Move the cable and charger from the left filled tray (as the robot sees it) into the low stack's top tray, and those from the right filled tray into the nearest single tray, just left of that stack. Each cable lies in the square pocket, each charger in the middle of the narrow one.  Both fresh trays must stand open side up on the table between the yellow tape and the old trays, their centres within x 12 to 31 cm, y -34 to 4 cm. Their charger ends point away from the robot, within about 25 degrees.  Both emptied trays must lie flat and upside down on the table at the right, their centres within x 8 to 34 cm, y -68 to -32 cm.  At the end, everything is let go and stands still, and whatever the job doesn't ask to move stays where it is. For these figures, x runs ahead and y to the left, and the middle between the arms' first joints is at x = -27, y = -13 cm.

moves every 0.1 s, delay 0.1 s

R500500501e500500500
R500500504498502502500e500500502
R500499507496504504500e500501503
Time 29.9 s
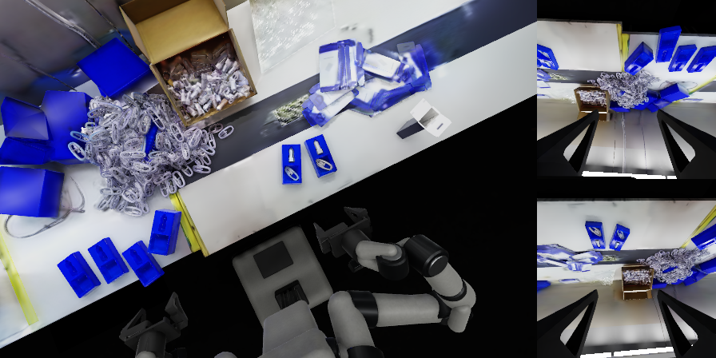C584 R541675244470582548411494455089e616674187 L430676188478583551411504454089e431674094

R499497511495506507500e499501504
R499493515494507510500e499502505
R500492518492509512500e499502506
R501491522491511513500e498503507
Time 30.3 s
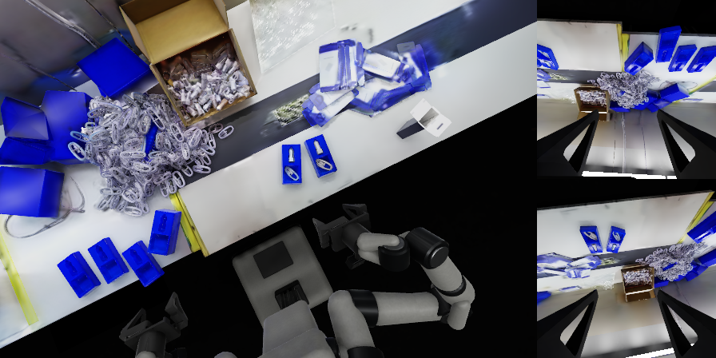C584 R540674249463583541409477465089e615675189 L430676188478583551411504454089e431674094

R500490525490512515500e498503508
R500490529489513517500e498503509
R501489532488515518500e497503510
R502490535487516518500e497503511
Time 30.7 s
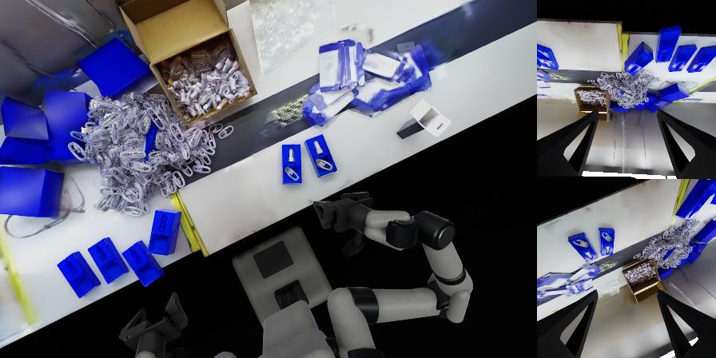C584 R540672258453581535412456485089e615676192 L430676188478583551411504454089e431674094

R503490538486516519500e496503513
R504493542485517520500e495503514
R505495544484518520500e495503514
R505498545484518520500e494503515
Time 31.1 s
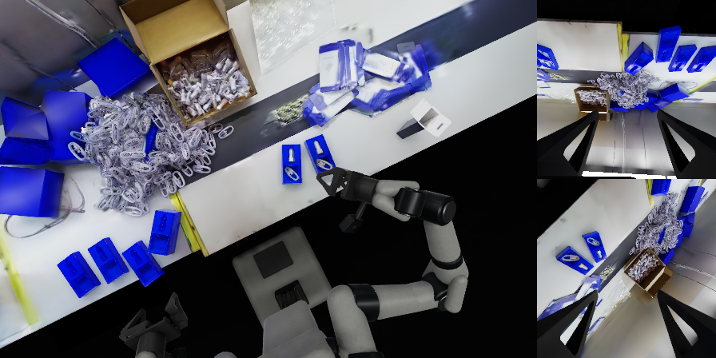C584 R540671273440575528427434516089e613677197 L430676188478583551411504454089e431674094

R505502547483519519500e493502515
R505507548482520518500e493502516
R505511548481520517500e492501517
R504516547481520515500e491501517
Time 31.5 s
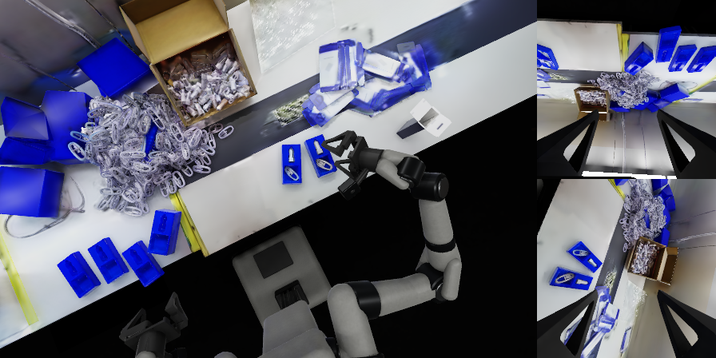C584 R541675291429566526453429552089e610678203 L430676188478583551411504454089e431674094

R503523545480520513500e490500517
R501528541480519512500e490499517
R500534538480519509500e489498517
R498539533480519506500e488497517
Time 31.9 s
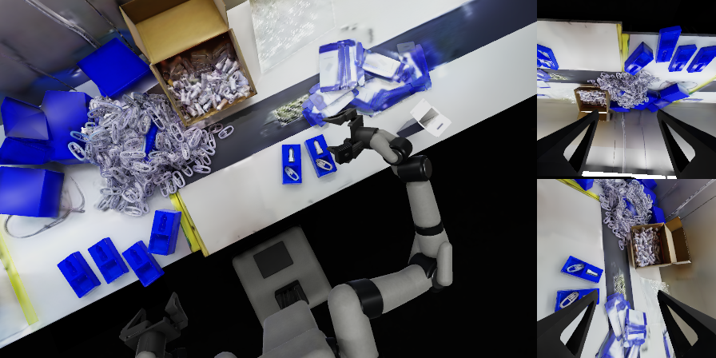C584 R541689307426562526482445581089e606678209 L430676188478583551411504454089e431674094

R495543527480519504500e488496516
R495546521481518501500e488495516
R496549514481516498500e487494515
R497549508482515495500e487493515
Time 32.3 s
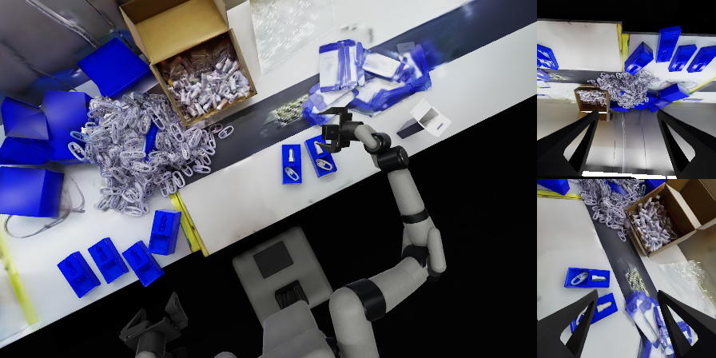C584 R539710314431568523504472596089e602677215 L430676188478583551411504454089e431674094

R498548503483515492500e487491514
R499546498484514490500e487491513
R503544493486512488500e487490512
R507540490488511487500e488490511
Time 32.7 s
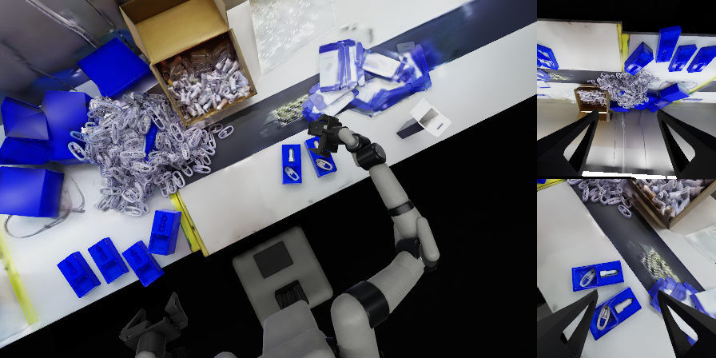C584 R538732311444582516520495598089e597674220 L430676188478583551411504454089e431674094

R510537487489510485500e488489510
R514533486490509484500e488489510
R516527485492508484500e489489508
R519522486494507484500e490489507
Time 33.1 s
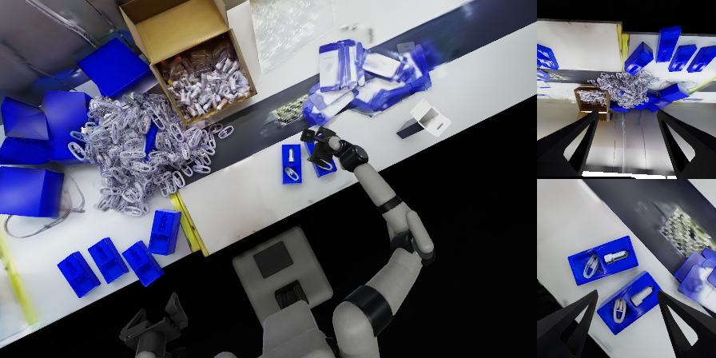C584 R543747303464593507533505594089e592671224 L430676188478583551411504454089e431674094

R521518486495506484500e491490506
R522514487496505484500e491491506
R522510490497504485500e492492505
R521507492498504487500e492492504
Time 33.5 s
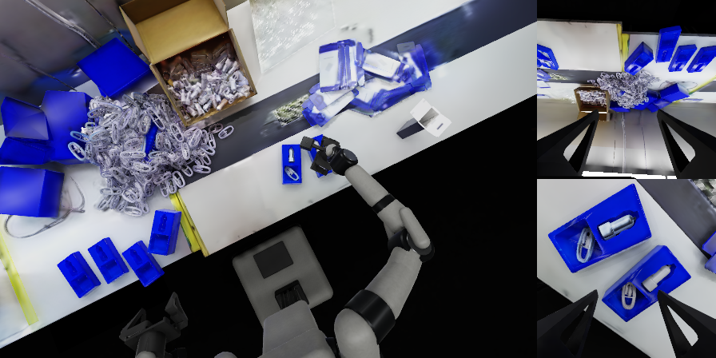C584 R550755296484599501540505592089e589667226 L430676188478583551411504454089e431674094

R519504494499503488500e494493503
R517502495499502490500e495494503
R512501497499502493500e496496502
R509500500500501495500e497497501
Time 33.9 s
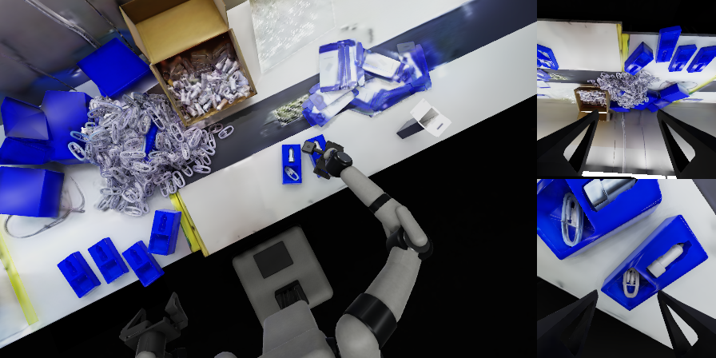C584 R556757293496600498543503590089e588665227 L430676188478583551411504454089e431674094

R506499501501500497500e499498501
R504499501
R504499501
R504500501
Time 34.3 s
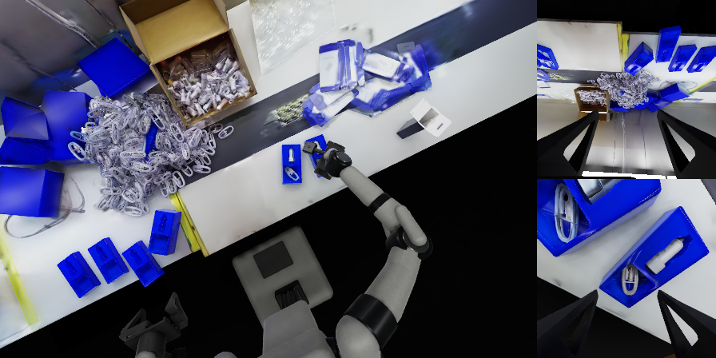C584 R556757293497600499543502590089e587665227 L430676188478583551411504454089e431674094

R503500501
R502499501
R502499501
R502499501
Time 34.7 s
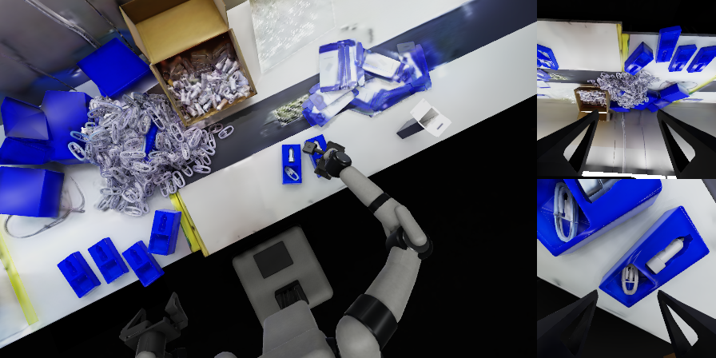C584 R557756294498600499543502590089e587665227 L430676188478583551411504454089e430674094

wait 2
L499500500e500500500
L498500502500499499500e499500501
L495501504501499498500e498500502
L491502506501498497500e497500503
L489500509502497496500e496500505
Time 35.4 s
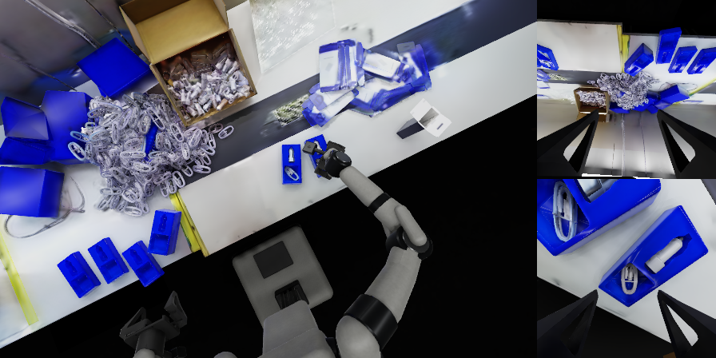C584 R557756294498600499543502590089e587665227 L428677189479583551412506454089e430674095

L487499511502497495500e494499506
L484499513503497495500e494499507
L481500514503496494500e493499507
L480502515503495493500e493499508
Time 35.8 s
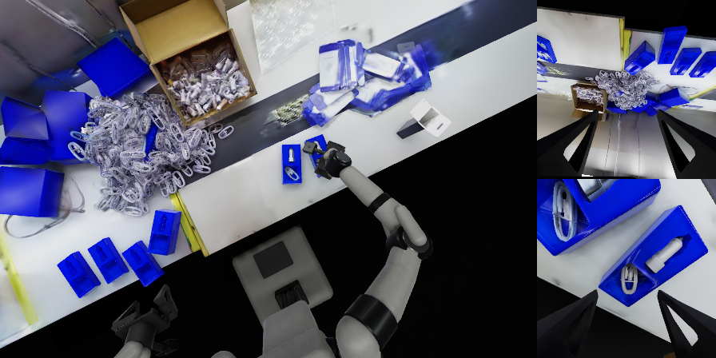C584 R557756294498600499543502590089e587665227 L422679194483584552415514450089e428674097

L478502517503494493500e492499509
L477504518503495494500e491498510
L476504519503495494500e491497511
L475506520503494493500e491497511
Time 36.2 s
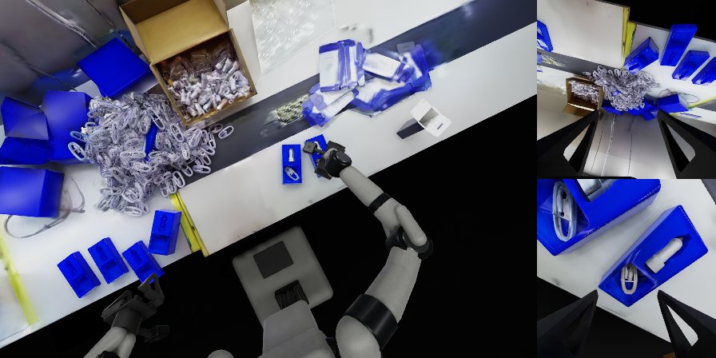C584 R557756294498600499543501590089e587665227 L412683201488584552421524443089e424673101

L474507520503494493500e491497512
L473509520503494494500e491496512
L472510520502493494500e491495512
L473513519502493494500e491495513
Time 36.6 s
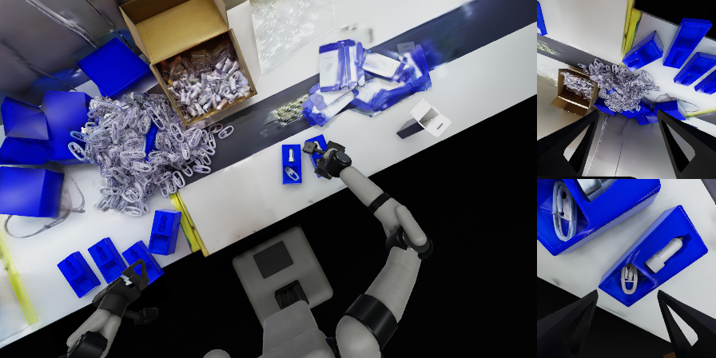C584 R557756294498600499543501590089e587665227 L403688208491585552428531438089e421672105

L474515519502494495500e492494512
L475517518501494496500e492493513
L476519516500495496500e492492513
L477519515500495497500e493491513
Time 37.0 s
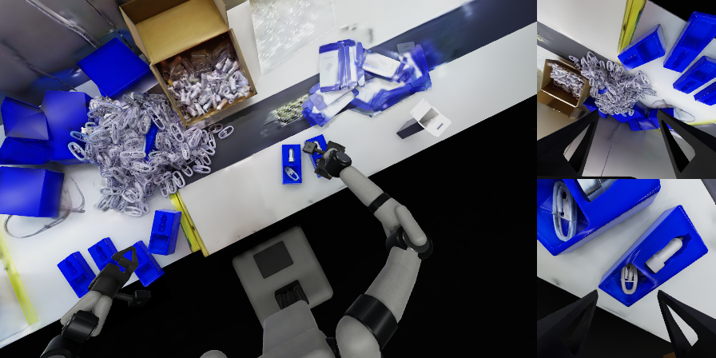C584 R557756294498600499543501590089e587665227 L394698214494586550435535432089e418669110

L478520514500495498500e494491512
L481523511500496499500e495491511
L483524509499497500500e495490510
L485525506498498501500e496489510
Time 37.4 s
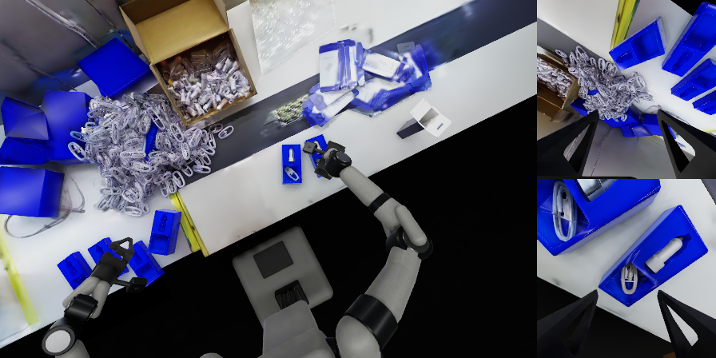C584 R557756294498600499543501590089e587665227 L386711218493588547440534427089e415666115

L486524503498499502500e497489510
L487523501498499502500e497489509
L490526497497500502500e498488508
L492525495497501503500e499488507
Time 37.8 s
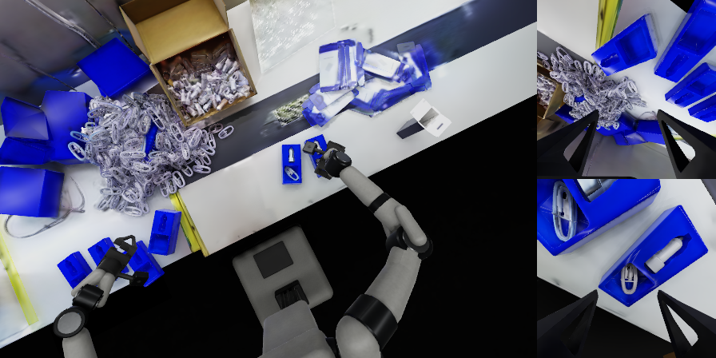C584 R557756294498600499543501590089e587665227 L383724216492591541440529425089e414661118

L492522493497502504500e499488507
L493521490497503504500e500488506
L495520488496504504500e501488505
L496520486496504504500e501488505
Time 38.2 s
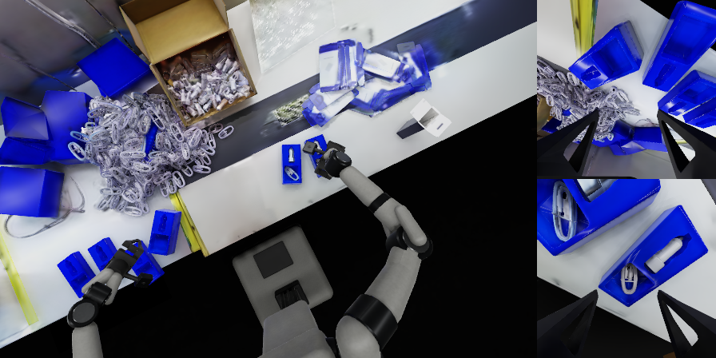C584 R557756294498600499543501590089e587665227 L381736210489593535436520426089e414657120

L496517485497505504500e501488504
L497515484497505504500e502489502
L497513483496505505500e502489502
L498513481496506504500e502490502
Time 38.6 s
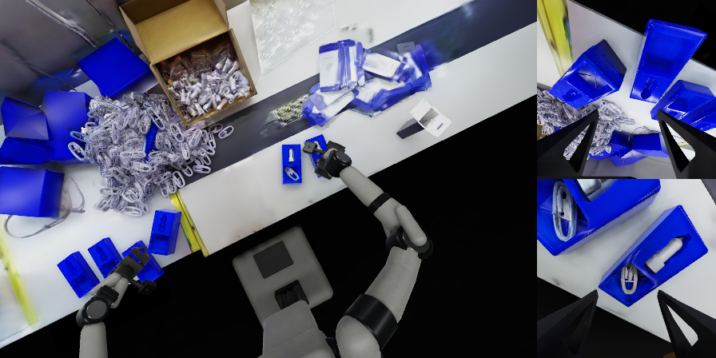C584 R557756294498600499543501590089e587665227 L381745202487595529430512429089e415653122

L497511481496506504500e502490501
L497509483497506503500e502491501
L499507485497506503500e502492501
L499506486498505503500e502493500
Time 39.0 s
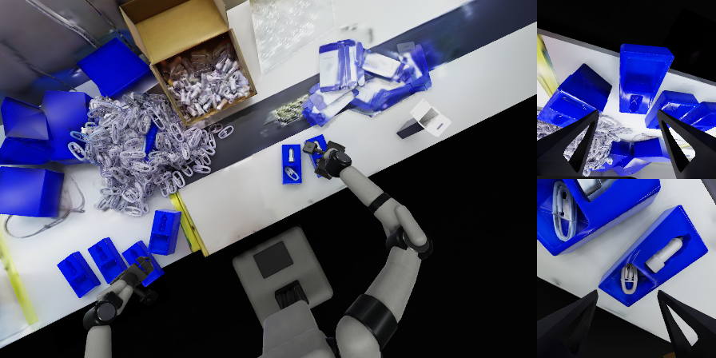C584 R557756294498600499543501590089e587665227 L381750192486596523424504435089e416650122

L500504488498504502500e502494500
L499504488498504501500e502495500
L497502490499503501500e501496500
L498501494499502501500e501497500
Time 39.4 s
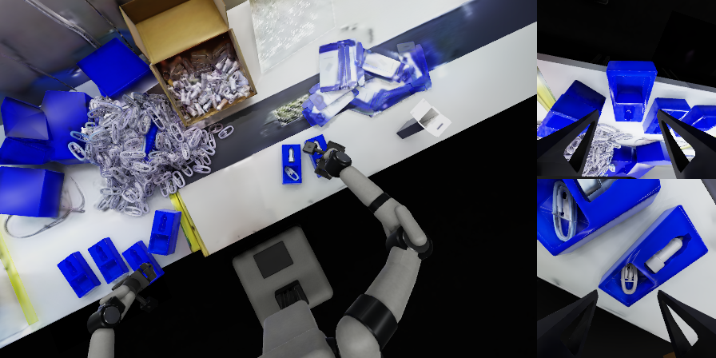C584 R557756294498600499543501590089e587665227 L381753187485597520421501439089e416648122

L499500498e501498500
Le500499500
hold
hold
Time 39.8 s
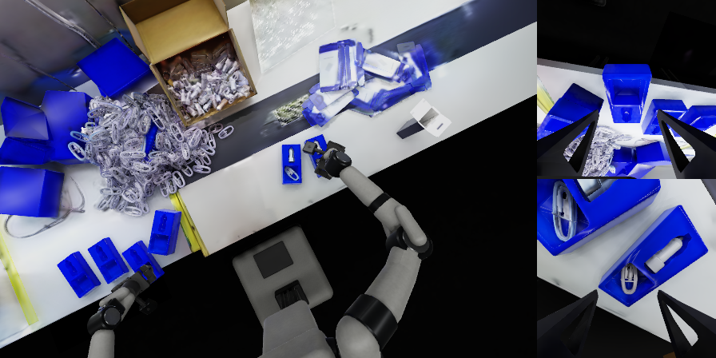C584 R557756294498600499543501590089e587665227 L381753186485597519421500439089e416647122

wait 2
R500500500500500500460 L500502502
R500500500500501500460 L500505502
R500500500500500500465 L500506502
R501502500500500500485 L500506502
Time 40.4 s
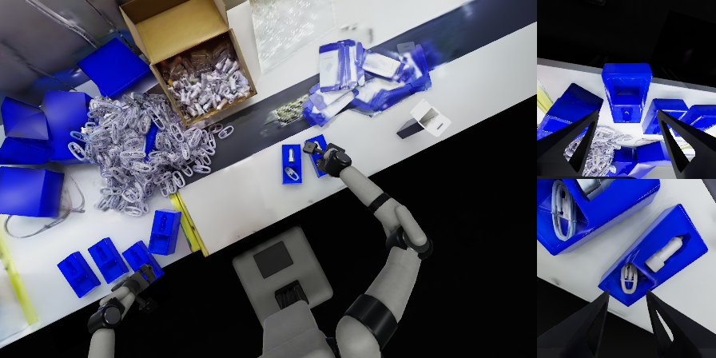C584 R557756294499600499544501590042e587665227 L381753187484597520420500439089e416648122

R501504501 L500507501
R502505501 L500508500
R500506500 L500507501
R498507500 L500507501
